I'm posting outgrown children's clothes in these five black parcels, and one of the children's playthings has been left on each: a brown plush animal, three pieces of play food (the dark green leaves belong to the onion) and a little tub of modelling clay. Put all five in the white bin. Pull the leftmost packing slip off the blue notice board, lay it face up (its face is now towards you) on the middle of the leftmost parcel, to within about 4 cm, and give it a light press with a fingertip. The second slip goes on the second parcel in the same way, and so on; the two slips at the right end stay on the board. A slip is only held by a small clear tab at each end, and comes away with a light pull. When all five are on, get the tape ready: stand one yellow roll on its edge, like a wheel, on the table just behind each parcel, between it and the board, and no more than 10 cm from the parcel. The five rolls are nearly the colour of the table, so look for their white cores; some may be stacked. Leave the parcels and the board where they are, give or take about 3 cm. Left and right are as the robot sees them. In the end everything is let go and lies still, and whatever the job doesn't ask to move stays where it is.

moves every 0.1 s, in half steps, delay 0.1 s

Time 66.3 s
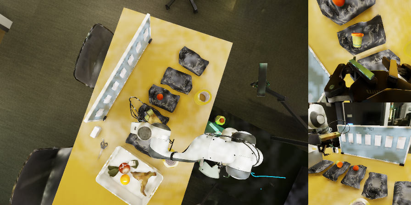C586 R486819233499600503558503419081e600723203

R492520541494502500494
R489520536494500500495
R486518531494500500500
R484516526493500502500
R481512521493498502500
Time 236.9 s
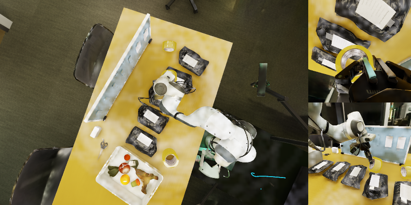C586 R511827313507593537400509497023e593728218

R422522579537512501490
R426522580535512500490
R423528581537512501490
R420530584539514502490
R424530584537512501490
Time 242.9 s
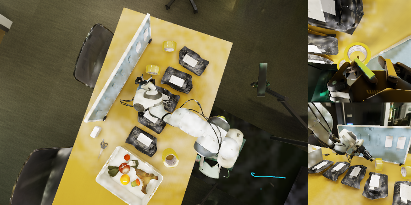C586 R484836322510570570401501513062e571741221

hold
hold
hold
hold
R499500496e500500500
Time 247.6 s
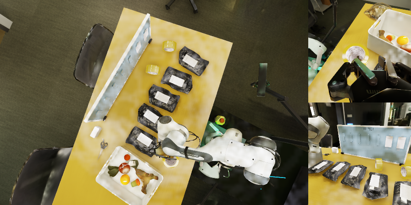C586 R515813180501571429400500498062e620720197

hold
R503518489
R506536479
R507546471
R507548464
R503542461
R502538461
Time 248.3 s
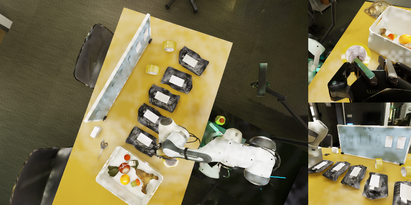C586 R516819176501571430400500499062e620720197

R499536462
R497536461
R496528472
R496520480
R495512488498496499460
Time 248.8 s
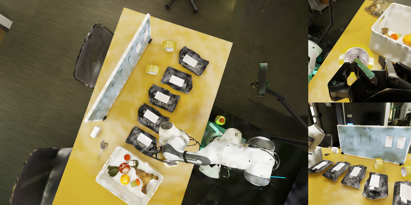C586 R516824172501571430400500499062e619720196

R495508490498496499460
R494506492498496499460
R494504494500498500460
R494500498500498500460
R494496500500500500469
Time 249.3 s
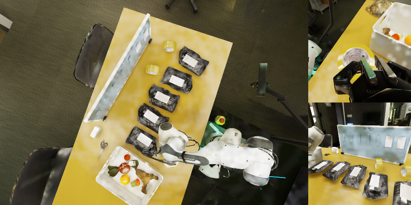C586 R516825170502571429400500498023e618720197

R498498501500498500477
R499498502500500500478
R499498502500500500478
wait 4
R501466504
R500436506
R486414540514496502490
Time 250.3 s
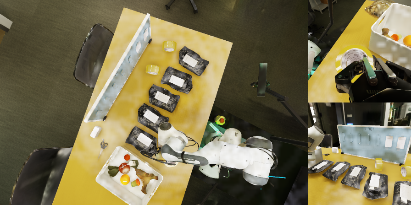C586 R514823170501571429400499497023e618720197

R477404575527496502490
R475428597535496502490
R475458603535498500490
R478488600534498498490
R487502576526498496490
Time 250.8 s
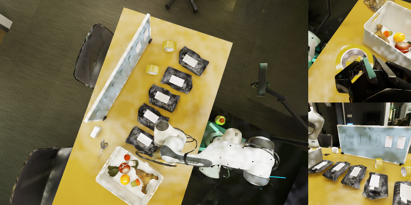C586 R507812185499582443400493493023e618720197

R481510576526498496490
R473514582530498499490
R463516593534500500490
R468512578529500501490
R465512579529500501490
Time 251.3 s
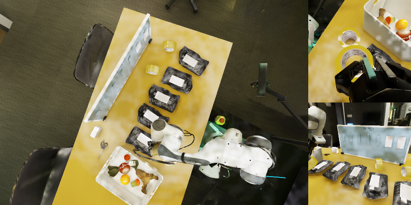C586 R503815199499590457401494488023e614720198

R464512583530500503490
R459514592534500504490
R468510576529502502490
R468510578529500502490
R465510581531500501490
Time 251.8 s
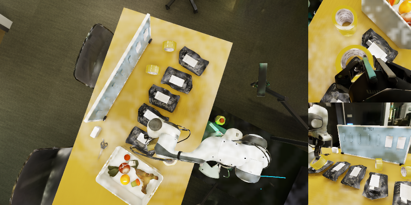C586 R496818212497596472401492485023e609721200

R459512592535500502490
R467510576529500502490
R464510577530500503490
R464510583532500504490
R459510592534500504490
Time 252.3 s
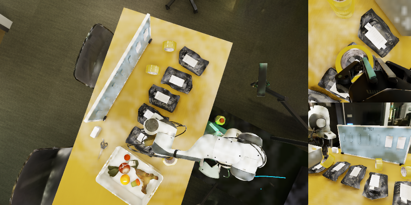C586 R490821227495599490402493481023e604722202

R467508576528500504490
R466508577528500504490
R462508583532498506490
R459508592536498507490
R467506576528500504490
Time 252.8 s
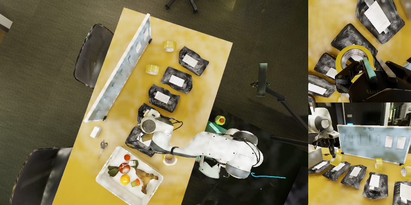C586 R484823241491599508403493477023e599723204

R466508577528500504490
R462508583529498507490
R457508593533498508490
R465506579527498506490
R465506581529498507490
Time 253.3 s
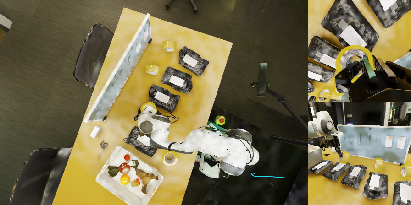C586 R477826255488596524404494473023e594725207

R462504585531498507490
R457506593533498508490
R464504577527498506490
R462506578527498506490
R460504584531496507490
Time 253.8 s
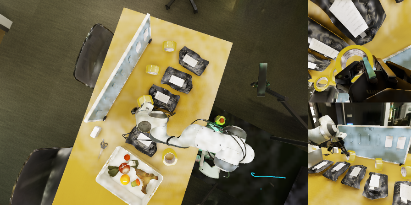C586 R471828268484590539405496470023e588728210

R455504593535496509490
R462504576527498508490
R459510573527496508490
R456514576529496507490
R452518584533494508490
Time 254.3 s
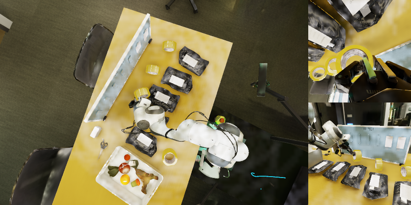C586 R466831283480582554406499467023e581732214

R459514567527496508490
R464530550519496506490
R471536533515498505490
R475538526513498506490
R479536521511498505490
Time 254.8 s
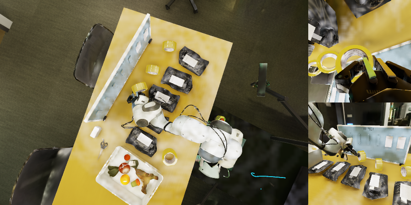C586 R461839292478575563406501466023e573737216

R482528518509498505490
R485520516509498505490
R485512514509496505490
R488502511507496504490
R489502507505498504490
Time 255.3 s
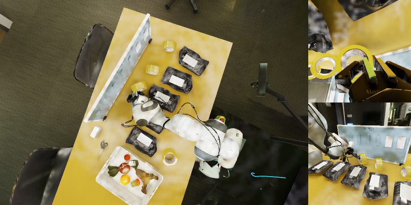C586 R460845294477573565406501465023e569741218

R492502506
R493504504505498504490
R493508504505498504490
R493504504
R495502503
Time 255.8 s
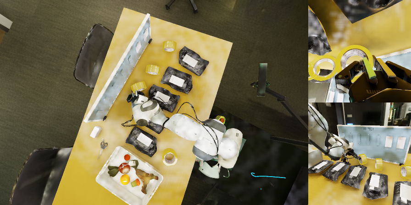C586 R459847295477572566406501466023e568742218

R495502503
R495502503
R495502503
R496502501
hold
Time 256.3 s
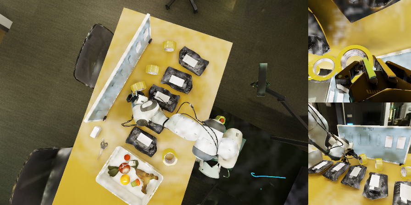C586 R459847295476571566406501465023e568742218

hold
hold
R500502500500498500524
R500502500500498500524
R500502500500500500524
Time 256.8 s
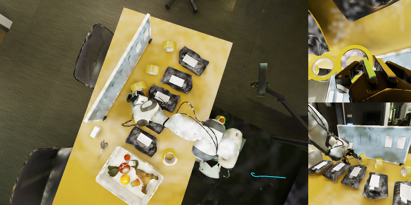C586 R458847295475571566407500464030e567742218

R502500501500500500516
R502496501500500500507
R502496501
R502496501
R502496501
R502496499
R502496499
R502496499
R502496499
R508480481
R514462467
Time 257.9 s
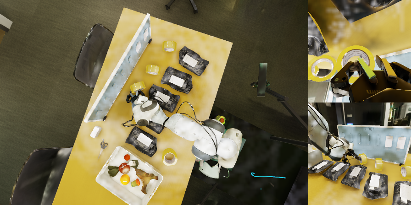C586 R458847295475571566407500464047e568742217

R526442443498500499500
R540430424497502497500
R557442411485506493500
R570458402476508491500
R575474399469508486500
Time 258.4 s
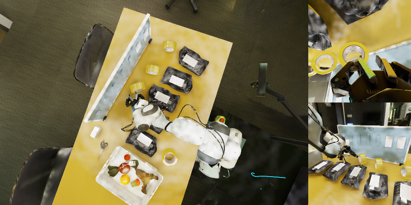C586 R459837285473572563407496464047e574736213

R579486399463508483500
R581492399462506482500
R577496404461506484500
R577496404461504484500
R577496404459504483500
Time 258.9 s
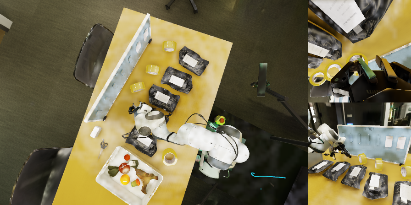C586 R468834268479586547405493470047e584729209

R575496406461504484500
R573494403458504485505
R572494401458504485505
R570494402460502486505
R570492400458502487500
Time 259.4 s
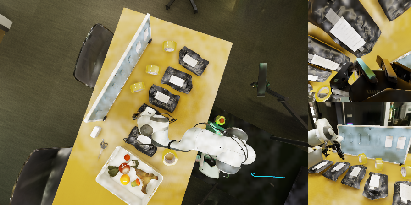C586 R476833253486595527403492476051e592726206

R571492398458502487500
R568492401458502487500
R568492400457502489500
R567490395455502489500
R564490398457502489500
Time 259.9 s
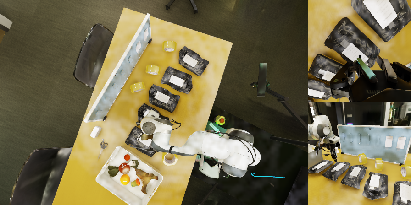C586 R485832237491599505402492482052e598724204

R563488396457500489500
R564486392457500491500
R562486393457500491500
R560486391456502493505
R561484389454502492505
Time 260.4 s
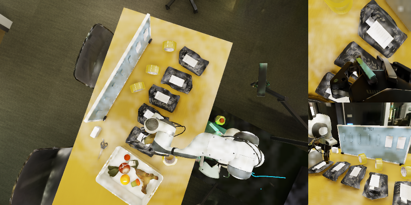C586 R493830222496598483401494487053e603722202

R559484390456500493500
R559482388456500493500
R557480388456502495500
R556478392456502495500
R559478390456502495500
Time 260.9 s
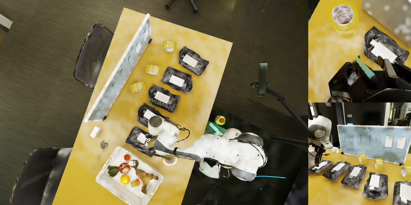C586 R501829206500592461400497492057e607721201

R558476392456502495500
R554476397457502495500
R541478420465500498500
R536478429469500499505
R532478437471502499505
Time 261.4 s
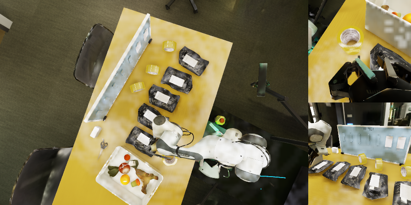C586 R508828192502583444400500495058e610721200

R529476438473502500500
R528476444475500501500
R524476449477500501500
R521476452479500502500
R520478456480500502500
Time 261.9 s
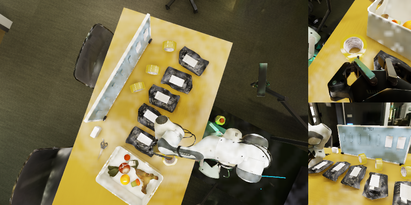C586 R512828186503577437400502497062e612721200

R519478458480500502500
R519476458480500502500
R517476459482500503500
R512476466484498504500
R511478470486498504500
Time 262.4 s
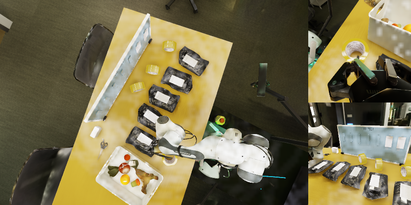C586 R513828183503575433400502498062e613721199

R510478474486498504500
R509478476488498505500
R508478475488498505500
R508478475488498505500
R508482481491500503500
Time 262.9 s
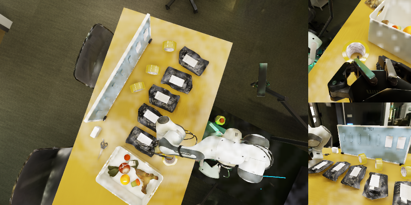C586 R514826181503573431400501497062e613721199

R505488489493500502500
R504494495
hold
hold
hold
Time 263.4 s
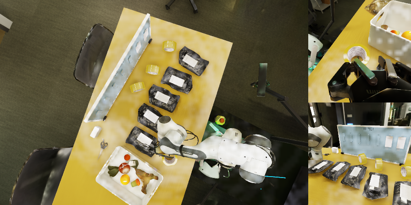C586 R515825180502570429400500497062e614720199

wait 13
R496520493
R496538484
R495546475
R494552471
R495548469
R497544470
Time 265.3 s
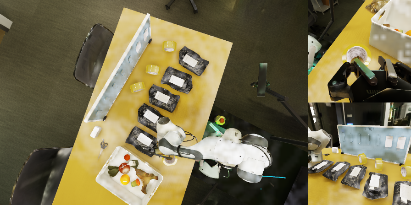C586 R515831176504569428400502497062e611721199

R497540470505502504500
R499538470505502506500
R498528480505502506500
R499520489
R498512499503500503460
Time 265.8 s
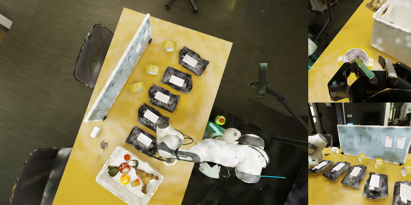C586 R515836171504570428400502497062e609721199

R496508501503500503460
R496506501503500505460
R496506501503500505460
R498506501503502503460
R500504500501502502469
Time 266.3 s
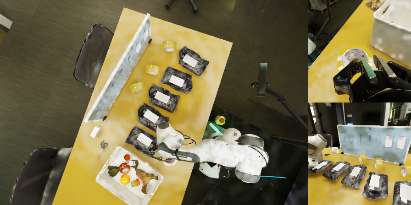C586 R514836171503570429400501497023e609721199

R502504501502500501477
R501504502502500501479
R501504502502500501479
R501504502502500501479
R501504502
R501504502
R501504502
R501504502
R501472504
R501442504
R484402524511498503490
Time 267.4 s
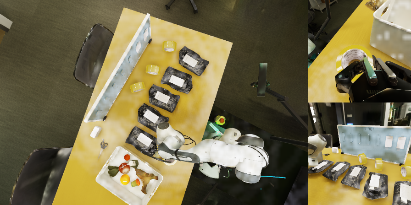C586 R514836170502570429400500497022e610721199

R470368545522496504490
R462374564530494503490
R459394573535494502490
R460422576535494500490
R459446580536492498490
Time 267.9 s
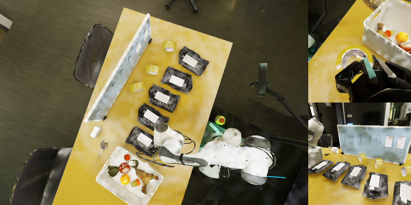C586 R505819180497581442401492493022e615720198

R456458583536492498490
R452466582536494498490
R445472584538494499490
R438478588540494500490
R438482586537496501490
